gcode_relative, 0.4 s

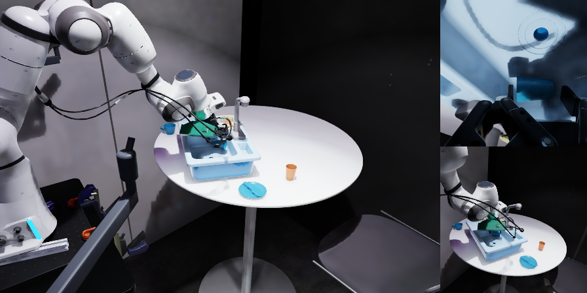R 689 26 83, 44 14 -89, -50 86 -12, 66. Camera 39 -903 673, 51 71 -48, 81 -58 0

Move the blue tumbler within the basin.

G91 G1 X3.2 Y0.1 Z-10.0 A0.5 B0.4 C-2.5 S65.6
